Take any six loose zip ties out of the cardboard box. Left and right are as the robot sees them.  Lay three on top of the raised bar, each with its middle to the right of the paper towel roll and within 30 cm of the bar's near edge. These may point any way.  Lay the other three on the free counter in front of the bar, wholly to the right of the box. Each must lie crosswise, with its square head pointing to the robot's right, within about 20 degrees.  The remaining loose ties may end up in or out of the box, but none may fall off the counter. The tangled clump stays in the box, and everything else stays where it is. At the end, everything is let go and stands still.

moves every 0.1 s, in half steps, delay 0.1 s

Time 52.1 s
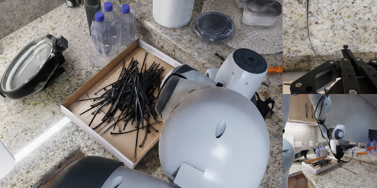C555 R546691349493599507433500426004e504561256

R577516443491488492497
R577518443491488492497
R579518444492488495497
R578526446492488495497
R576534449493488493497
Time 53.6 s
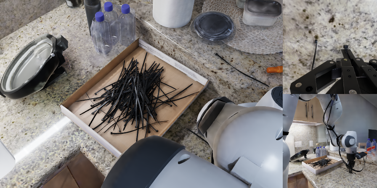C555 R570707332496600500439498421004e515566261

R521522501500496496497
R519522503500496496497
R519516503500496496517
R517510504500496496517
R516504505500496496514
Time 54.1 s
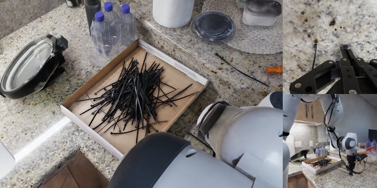C555 R570710331496600500439498421011e516567262

R516500505500496496505
R514500504
R514500504
R513502501
R509502501
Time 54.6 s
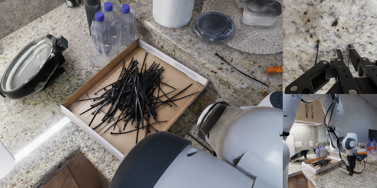C555 R571710332497600501440499420021e516567263

R507502500
hold
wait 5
R497480501
R497462501
R489424510500506500500
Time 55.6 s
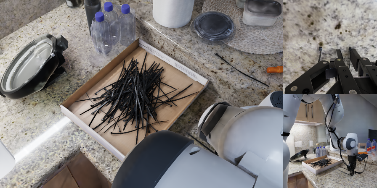C555 R573710332499600501441500419021e516567263

R477392514499512502500
R463380521498516503500
R451382528498520503500
R437408538500524504500
R429432547500526504500
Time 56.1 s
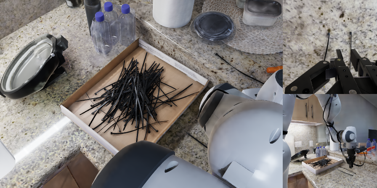C555 R571695338500600502436502423021e511564259

R423460553500528504500
R422476559498528506500
R422486562498528506500
R425492564498526506500
R428496568498526506500
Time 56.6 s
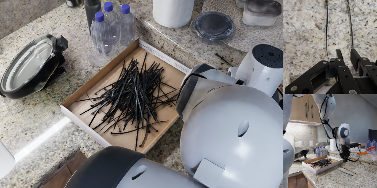C555 R560688350500600505426503433021e507563259

R429500569497526505500
R431502570497526505500
R433502571497526505500
R434502569497526505500
R436502570497526505500
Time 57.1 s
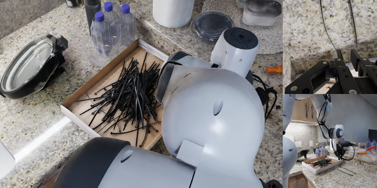C555 R547688363499600508417504445021e505565264

R436502570495526504500
R436502570495526504500
R434502572495524504500
R434502572495524504500
R434502572495526504500
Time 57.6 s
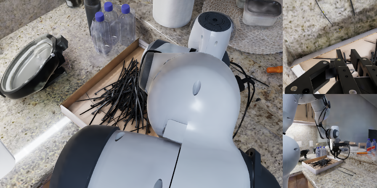C555 R536688377499600509410503457021e504568270

R434502572496526502500
R434502572496526502500
R436502573496526502500
R437502571496526502500
R439502572496526502500
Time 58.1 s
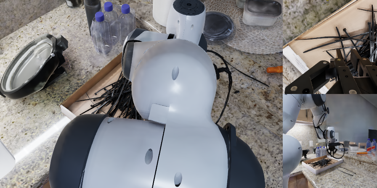C555 R523688392499599511404503471021e502573279

R439504572496526502500
R439504572496524502500
R441504574494524501500
R441504574494526501500
R442504575494526501500
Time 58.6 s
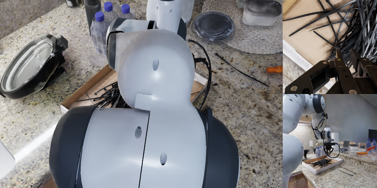C555 R512688405499599513402502483021e499579286

R441504576494526501500
R441506576496526500500
R445508574497526501500
R460508555496520500500
R466518545496518500500
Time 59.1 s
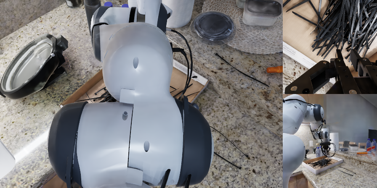C555 R500688419500599514400501497021e495589295

R474522536496516500500
R478522531496516500500
R479522525496514500500
R483516520496512500500
R485516512496510500500
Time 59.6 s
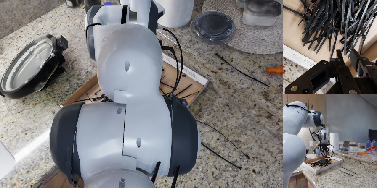C555 R497692425501599515400500504021e493596299

R488514507494510498500
R490516505494510498500
R491516503494510498500
R489518502496508500500
R491514499494506501500
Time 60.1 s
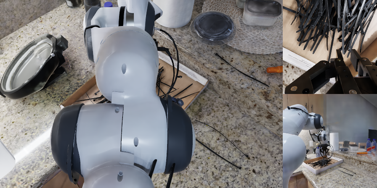C555 R495695427501599515400500507021e492600301

R492508497496506500500
R495502497496506500500
R495500497496504500500
R495498497496504500500
R493500496496504500500
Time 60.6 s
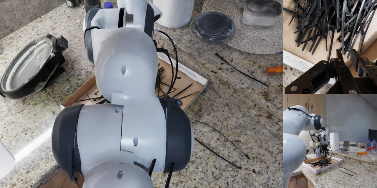C555 R495696428501599514400500508021e492601302

R494500494496504500500
R496502495
hold
hold
hold
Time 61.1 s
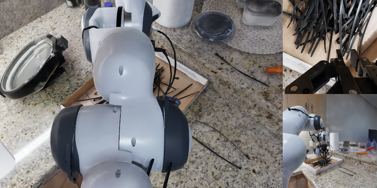C555 R494696427502599513401501510021e491602302

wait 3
R500508496500494500500
R502516489500490500500
R504526486500486500500
R505530484500482500500
R504532486502486501500
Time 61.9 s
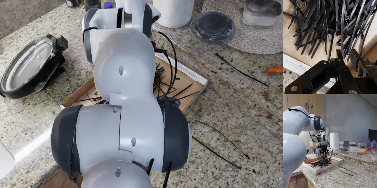C555 R495698426502599511400501508021e491602303

R504532491503490502500
R502528497503492502500
R501526498505494503500
R500522500505494503500
R499518502505494503500
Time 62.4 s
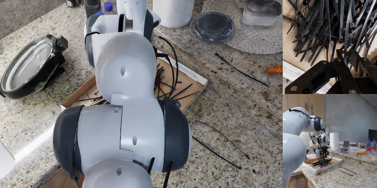C555 R495703425502599510400502505021e491603303

R497512501505494503500
R497506501505494503500
R499504502505496503500
R499502502505496503500
R499502502505496503500
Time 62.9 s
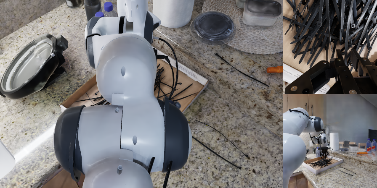C555 R495705425502599510400502504021e492604303

R498502499505496503500
R498502496503496502480
R497500493502498501480
R498496492500500500484
R501498491498500499494
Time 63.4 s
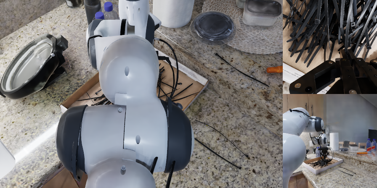C555 R495706425500599513400500502004e492604303

R500496493
R500496496
R501480498
R500464500500504500497
R500442500
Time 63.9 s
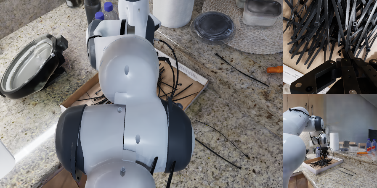C555 R495705425500599513400500502004e492602302

R501426498
R507420481496500500497
R512420467496494500497
R519436453494478498497
R522452443493464500497
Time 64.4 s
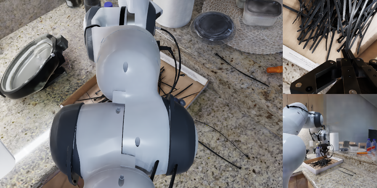C555 R496692425501599515400501500004e493596299

R524468441493460500497
R521478445494464501497
R516484453494470501497
R511488462497474501497
R506490473497480501497
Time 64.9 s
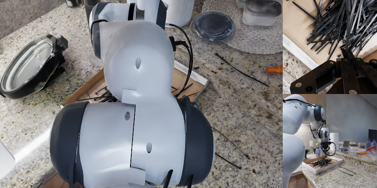C555 R501686417498599513402501478004e496587293

R506492480499484502497
R505492484499486502497
R508492488501486503497
R508490488502486501497
R507490493502490501497
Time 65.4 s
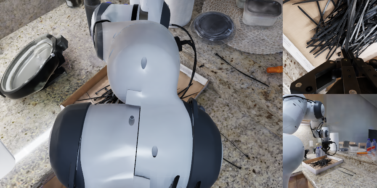C555 R502685412497599511405501468004e497584290

R504492498
R501494503
R500496507
R502498508
R502498508
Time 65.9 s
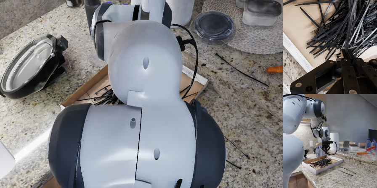C555 R502684411497599511407501464004e498582289

R500500507
R498500506
R498500506
R497500505
R497500505
R497500505
R500500504
R500500504
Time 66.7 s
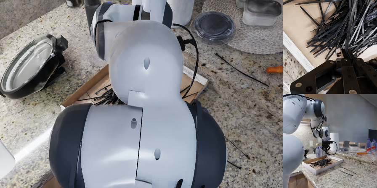C555 R502684411497599512407501464004e498582289

R501500506
R501502506
R501502503
R501504503
R502504501
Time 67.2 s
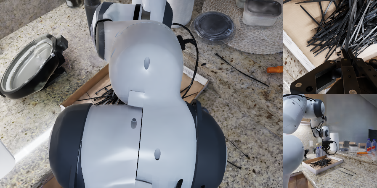C555 R502683411496599512407501464004e498583289

R502504501
hold
hold
hold
hold
hold
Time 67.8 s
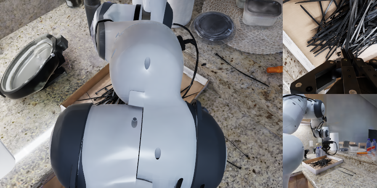C555 R503684412496599512407501464004e498583289

R509502482500496500497
R517506466497492501497
R531510441497486501497
R538514420497482498497
R541512403497480498497
R538506394498478496497
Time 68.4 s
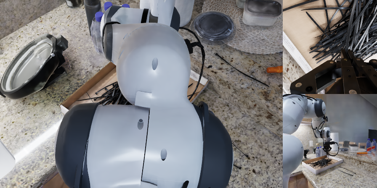C555 R508687407496599509409500458004e500582288

R537502388499478497497
R533500386499476497497
R534502384499476497497
R534502384499476497497
R533504386499478497497
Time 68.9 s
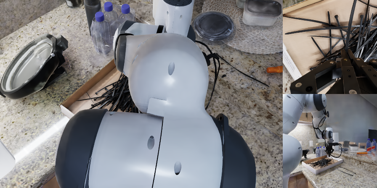C555 R518690391495600506417499444004e503575280

R533504386499478497497
R534504389499478497497
R534504389499476497497
R534504389500476496497
R533504390500476496497
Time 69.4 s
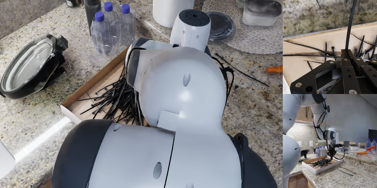C555 R525693377495600503425498433004e504570273

R533504390500478496497
R533502390500478496497
R532510395500476496497
R533518397500476496497
R527532410502480497497
